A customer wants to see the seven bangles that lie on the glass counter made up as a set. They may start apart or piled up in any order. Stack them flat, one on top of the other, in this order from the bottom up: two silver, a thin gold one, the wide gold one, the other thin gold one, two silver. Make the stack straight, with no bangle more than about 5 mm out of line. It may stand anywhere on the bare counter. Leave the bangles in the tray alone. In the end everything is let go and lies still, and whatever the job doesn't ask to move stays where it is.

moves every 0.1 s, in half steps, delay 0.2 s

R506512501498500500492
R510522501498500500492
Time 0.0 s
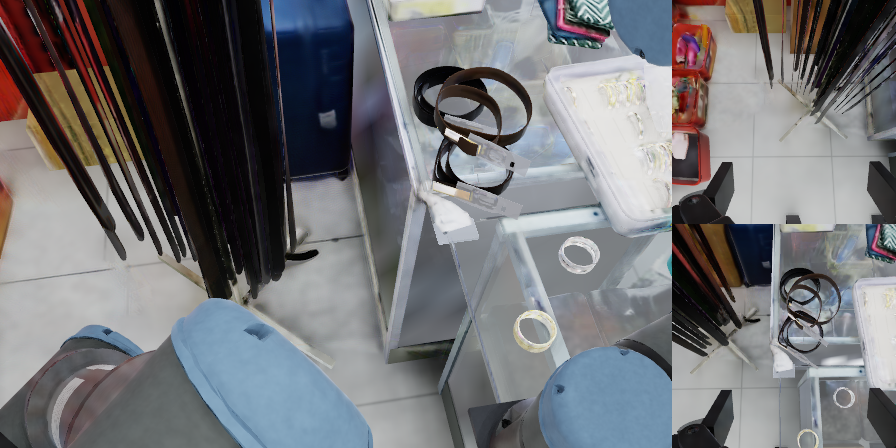C557 R566606393492587549599501515087 L384611365495588546599498516088

R525554506494502499493
R535576507492502499500
R551608510488504499500
R557622511488504499500
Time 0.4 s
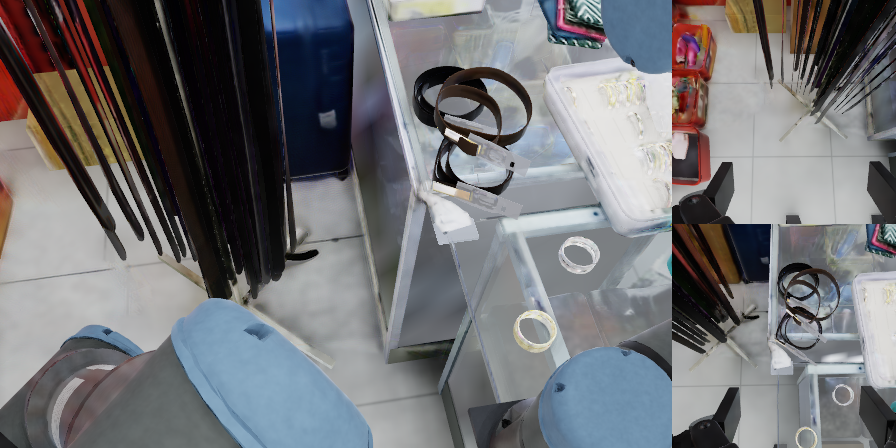C557 R568612393492588547599501515079 L384611365495588546599498516088

R561636511486506499500
R559636511484506499500
R557638511484506499500
R557636511484504497500
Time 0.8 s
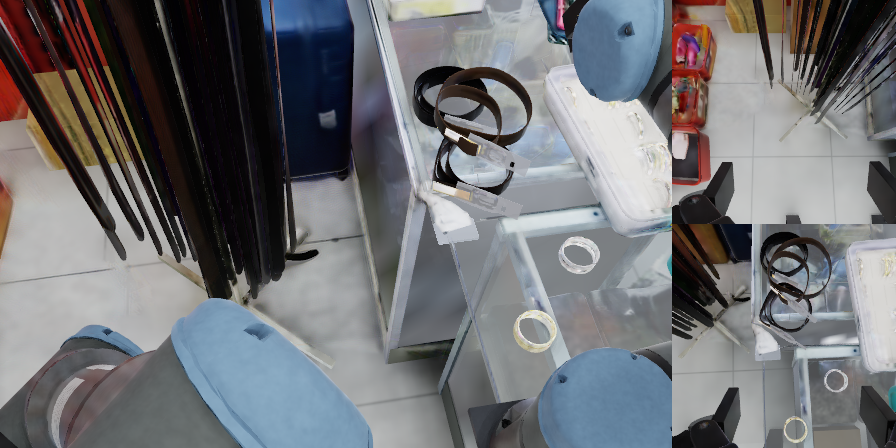C557 R579634395494592539599501512080 L384611365495588546599498516088

R555638509484504497500
R555638509482504498500
R551640508482506499500
R551640508482506499500
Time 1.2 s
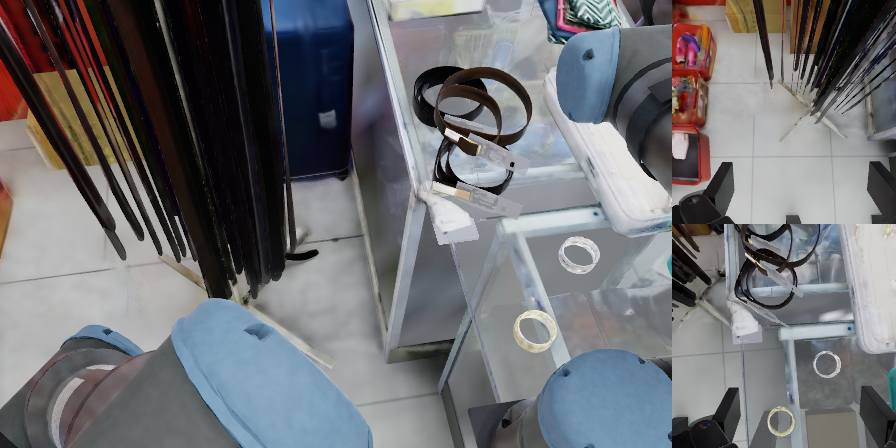C557 R589659397496595530600501508080 L384611365495588546599498516088

R547642506482506499500
R547642508480506498500
R543644506480506498500
R541644507478506498500
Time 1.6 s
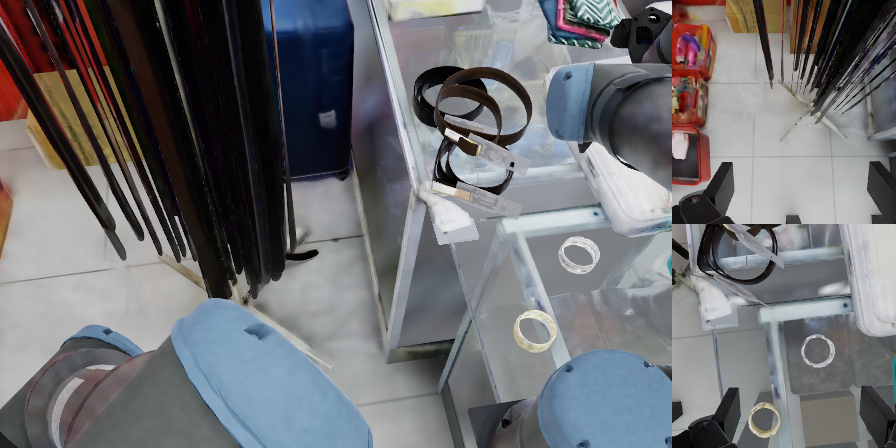C557 R598685399498598519600501504080 L384611365495588546599498516088

R537644505478506498500
R533644505478508498500
R528646504486506499500
R524646504494504500500
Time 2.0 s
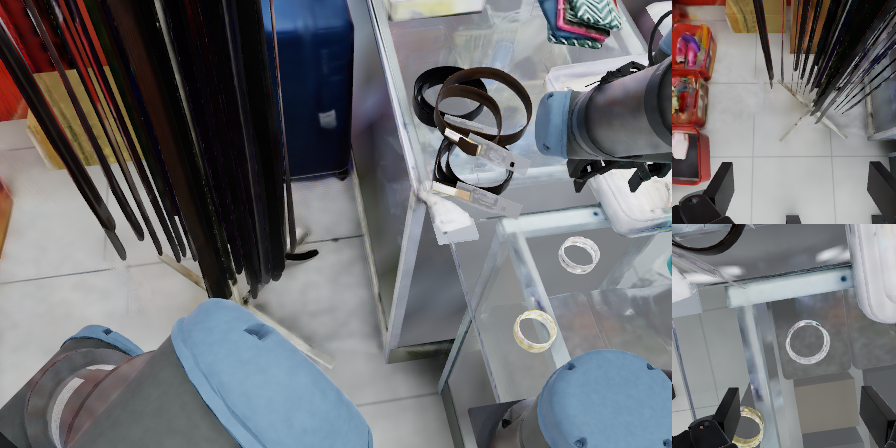C557 R606715400500600503600500500080 L384611365495588546599498516088

R516628503
R510612501
R504576500
R502554500
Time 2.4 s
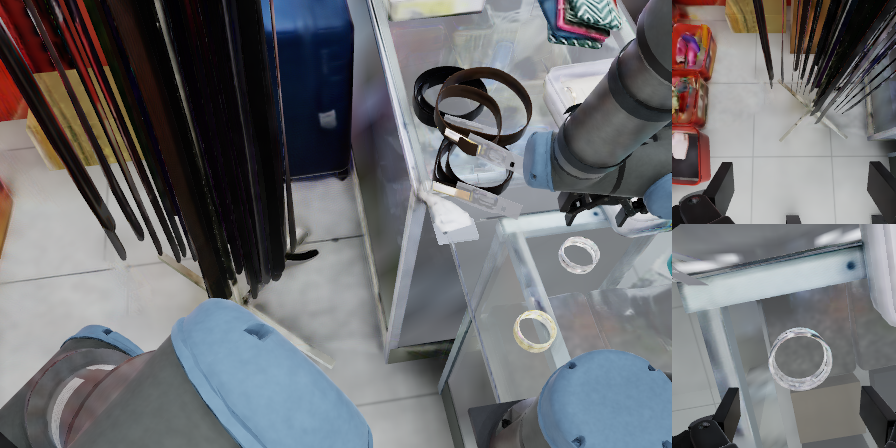C557 R609737400500600500600500498080 L384611365495588546599498516088

R500522502
R500510502
hold
hold
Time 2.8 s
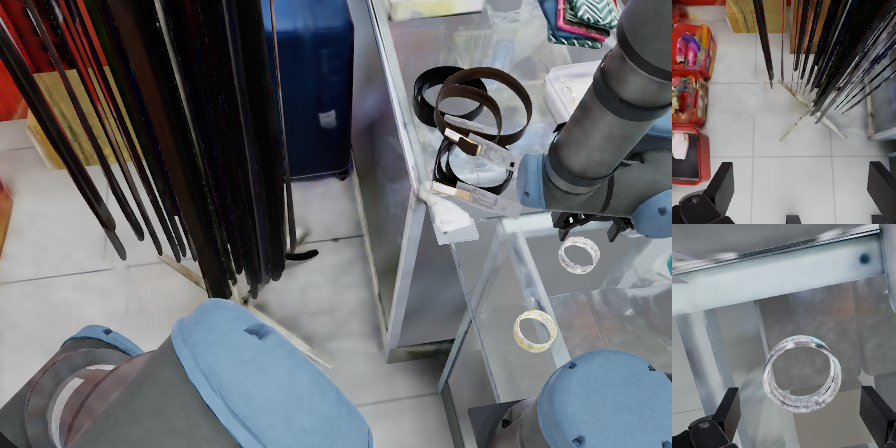C557 R609745400500600500600500498080 L384611365495588546599498516088

hold
R504510498
R507520493
R507540493
R505550494
R502546496
R502530500
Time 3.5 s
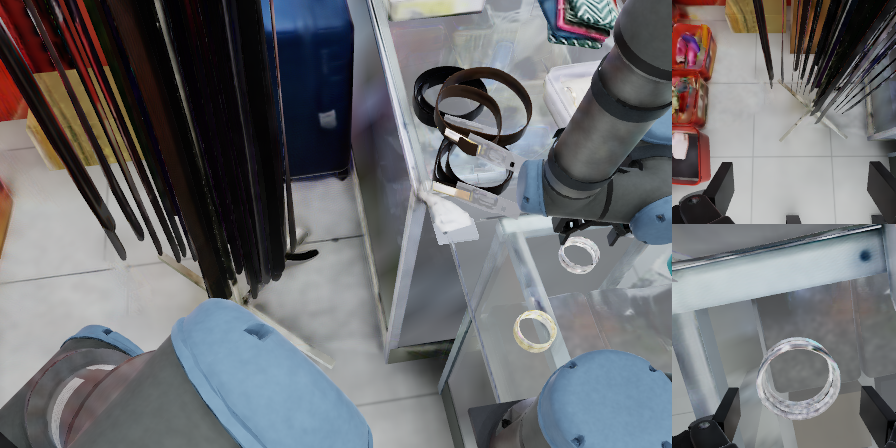C557 R610751399500600500600500498080 L384611365495588546599498516088

R500514500
R500506500
hold
hold
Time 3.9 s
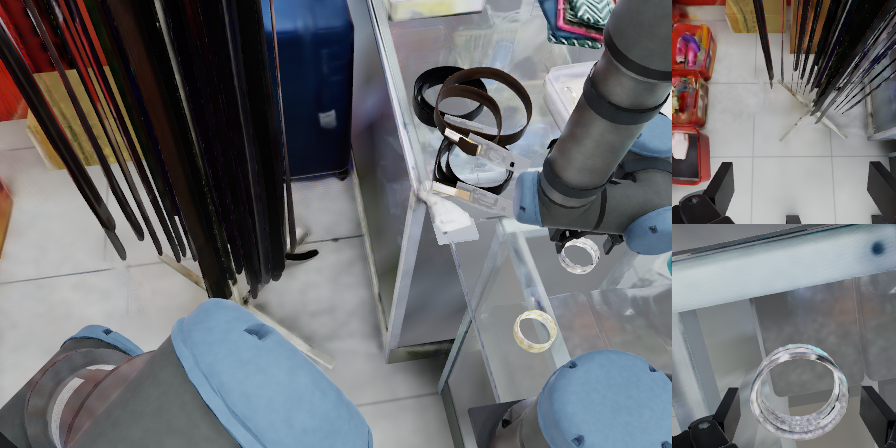C557 R611755399500600500600500498080 L384611365495588546599498516088

hold
R500506498
R500510498
R500508498498500500476
R500502500500500500476
R500498500500500500477
R500498502502500498488
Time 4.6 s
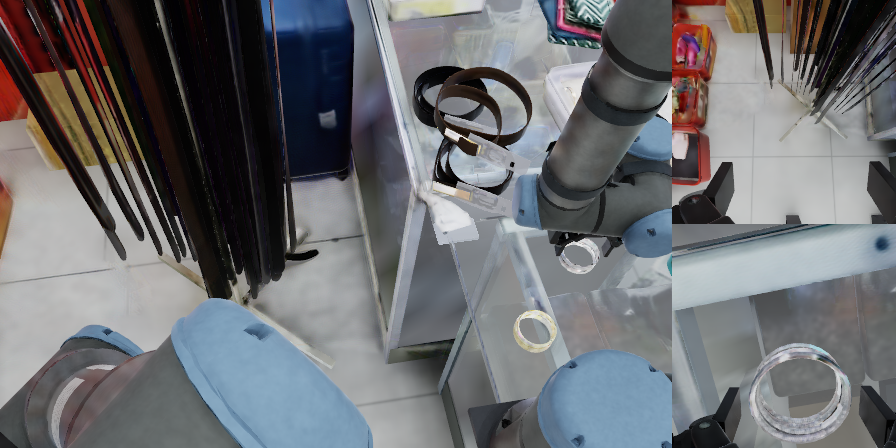C557 R610756399499600499600500498067 L384611365495588546599498516088

R500498500500500500488
R500498502500500500488
hold
hold
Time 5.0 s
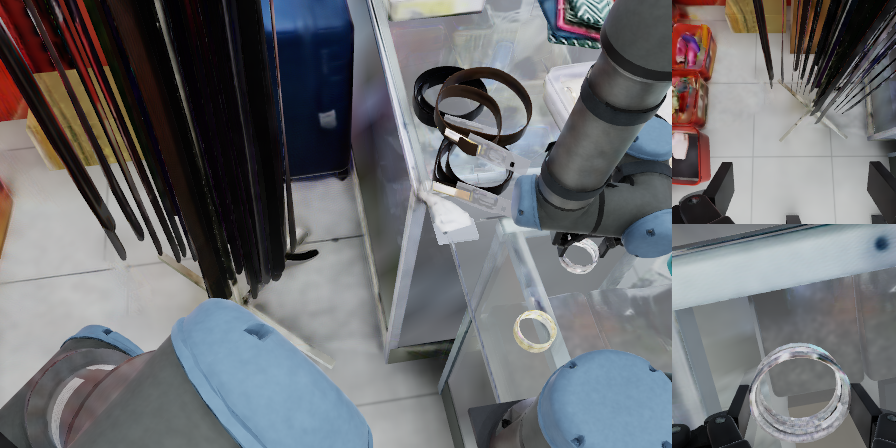C557 R610756399500600500600500498067 L384611365495588546599498516088

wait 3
R500490500
R500480500
R498474470
R495476440
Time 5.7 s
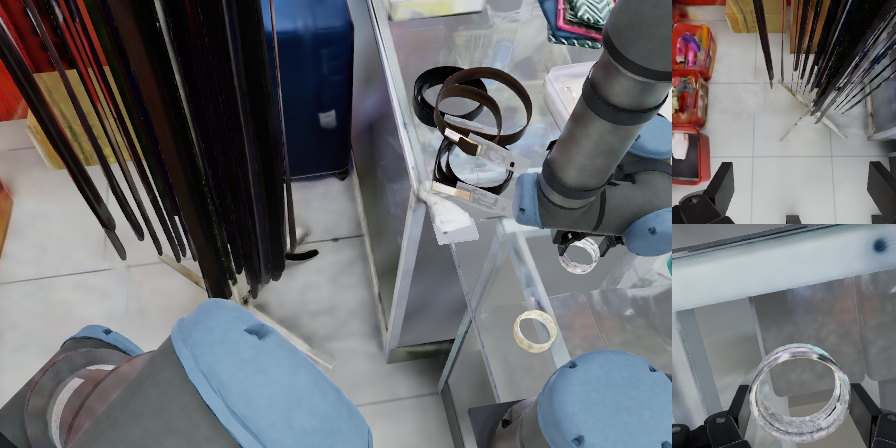C557 R611754399500600500600500498067 L384611365495588546599498516088

R492486404
R493494388
R493514394
R495526414
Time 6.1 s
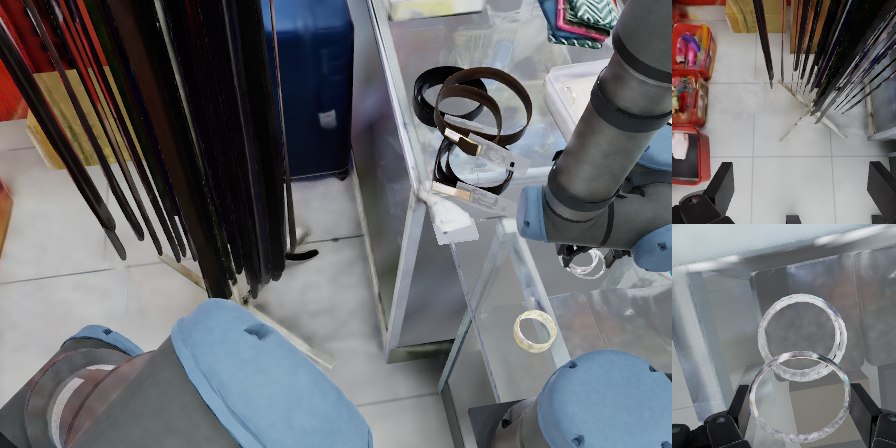C557 R609751385500600500600500498067 L384611365495588546599498516088

R496536450
R500532472
R501520492
R502508496
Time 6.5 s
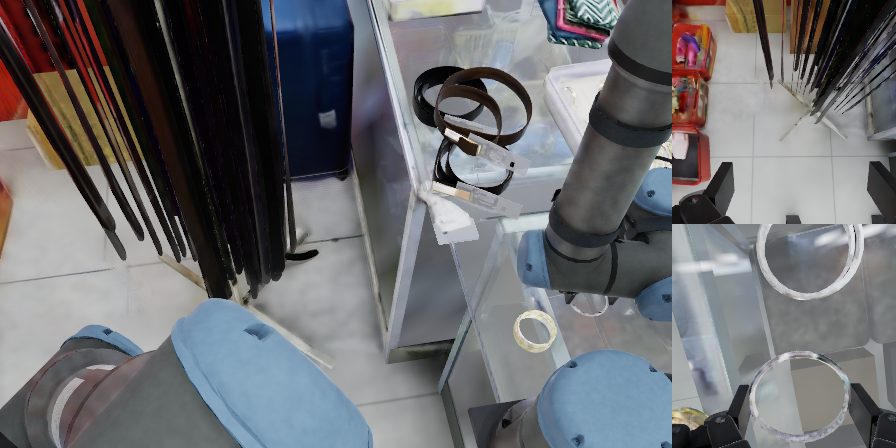C557 R608755374500600500600500498067 L384611365495588546599498516088

hold
R500502496
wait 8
R500508500
R500514500
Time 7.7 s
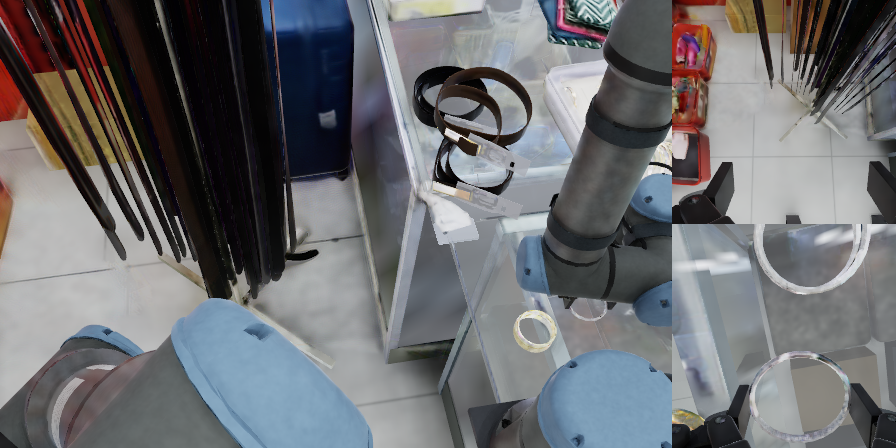C557 R609757374500600500600500498067 L384611365495588546599498516088

R500518500
R500516502
R500512502
R500508504
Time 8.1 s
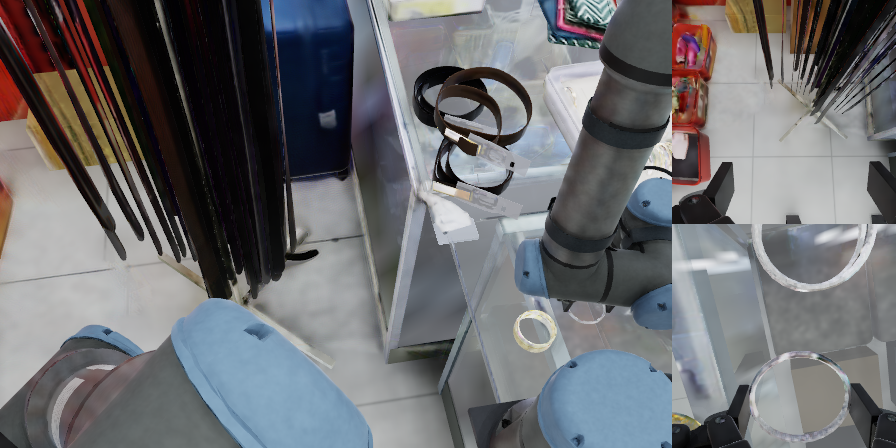C557 R608759373500600500600500498067 L384611365495588546599498516088

R500504504502500498514
R500502504502500498512
R500500502500500500512
R500500500500498500505
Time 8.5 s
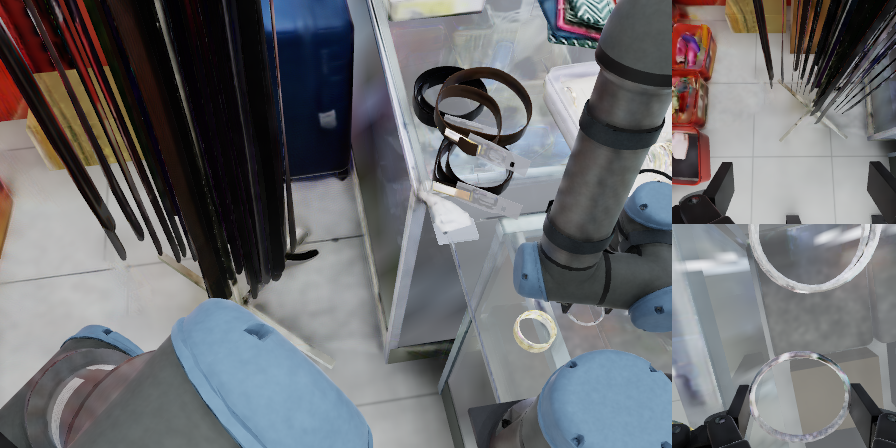C557 R609761373500600500600500498071 L384611365495588546599498516088

hold
R500498504
hold
hold
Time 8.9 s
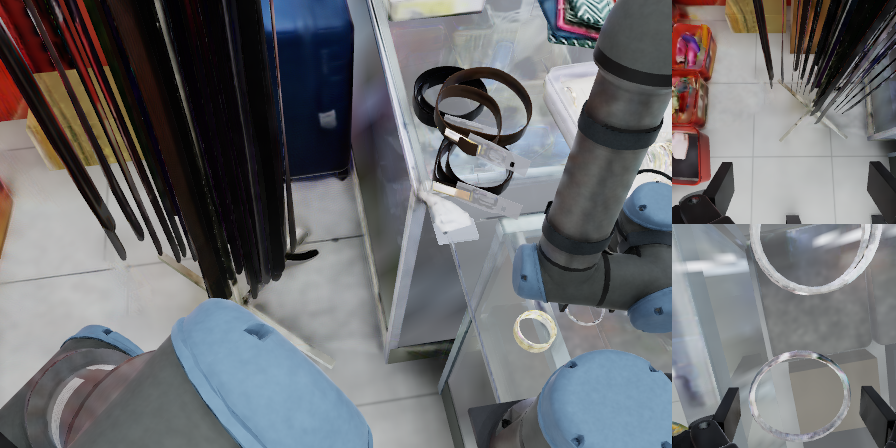C557 R609761373501600500600499499080 L384611365495588546599498516088

hold
hold
R500486502
R500472502
R502450530
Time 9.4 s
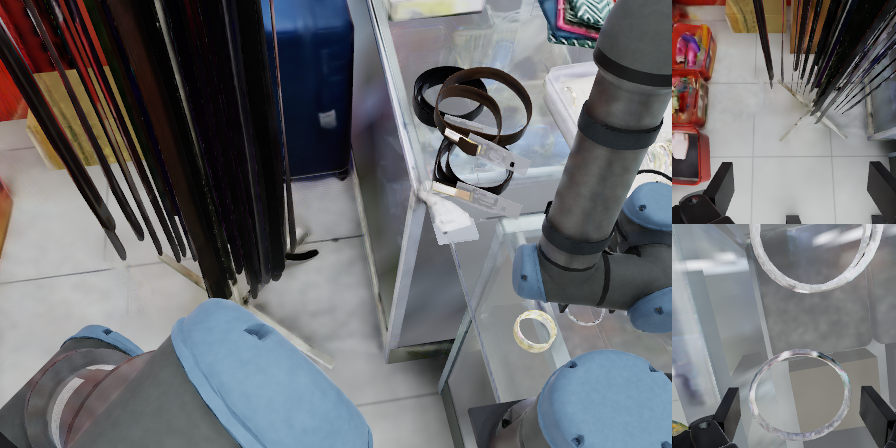C557 R609761373501600500600499499080 L384611365495588546599498516088

R505440560
R508456602
R508480618
R507512606
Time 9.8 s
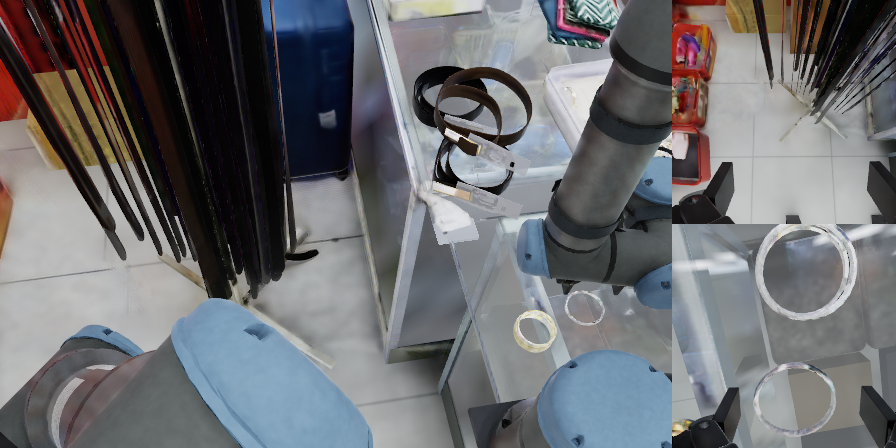C557 R609752380501600500600499499080 L384611365495588546599498516088

R505526580
R503534538
R501530514
R500518496
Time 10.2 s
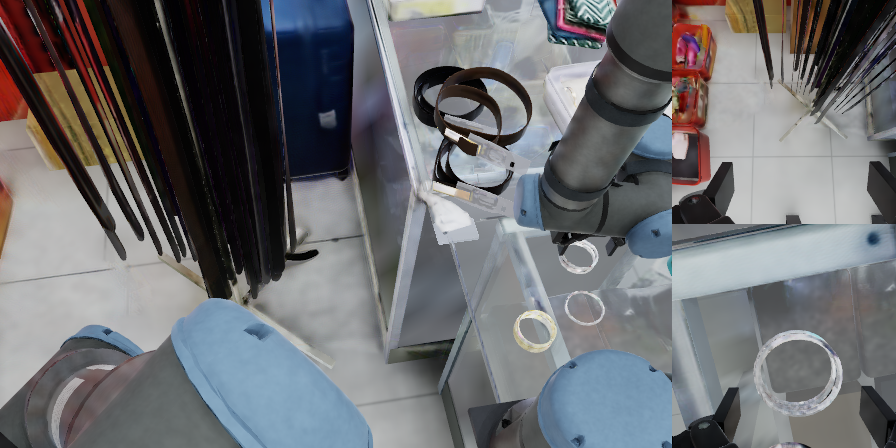C557 R611754399501600501600499499080 L384611365495588546599498516088

R500510498
hold
hold
R500504500
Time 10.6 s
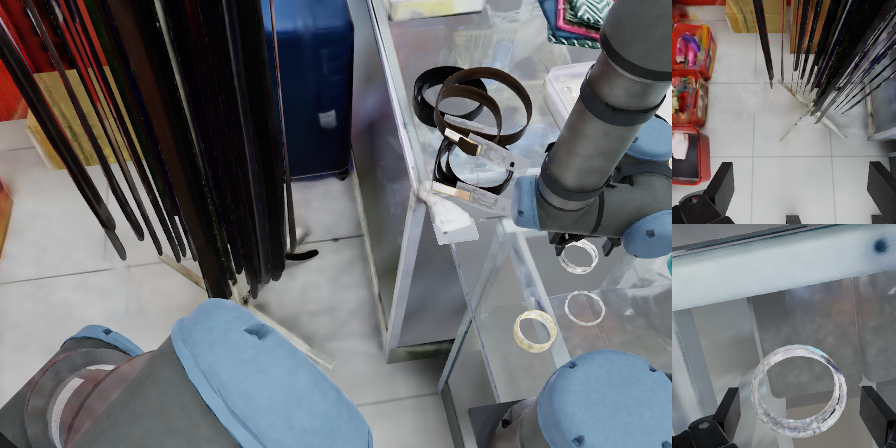C557 R611757399501600500600499499080 L384611365495588546599498516088

R500508500
R500508500498500502476
R500504500498500502476
R500500500498502500477
R500500498500500500491
R500500498500500500491
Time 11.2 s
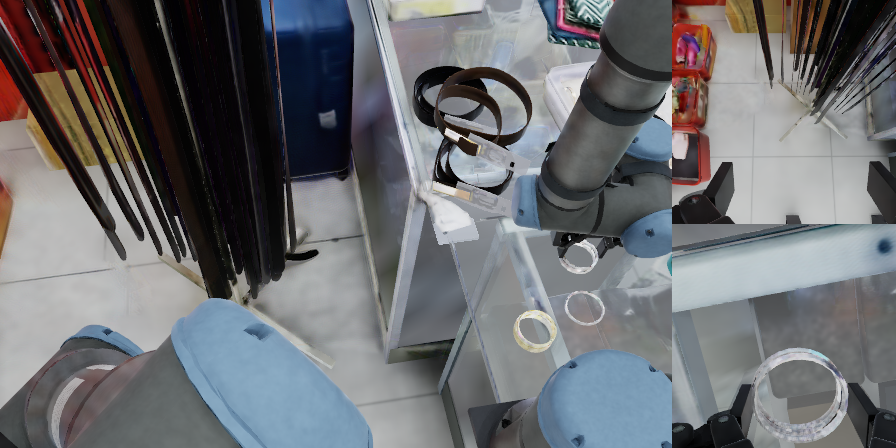C557 R611758399500600500600500499065 L384611365495588546599498516088

R500500498500500500491
hold
hold
hold
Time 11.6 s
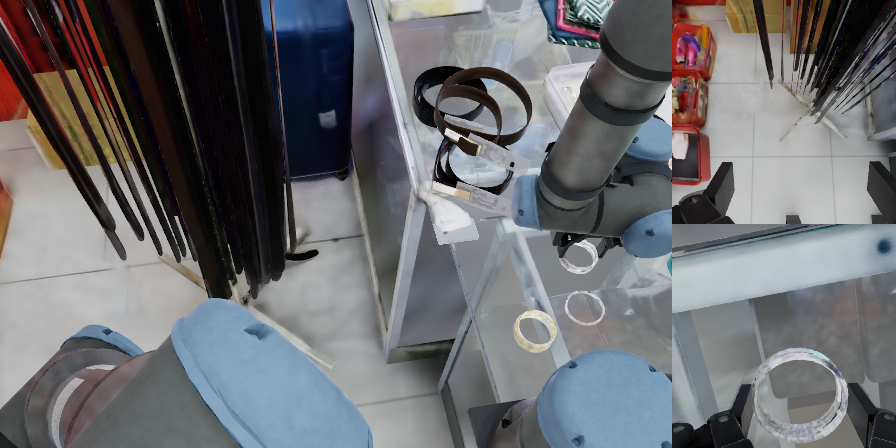C557 R611757399500600500600500498065 L384611365495588546599498516088

hold
R500490500
R500480500
R498472476
R496474450
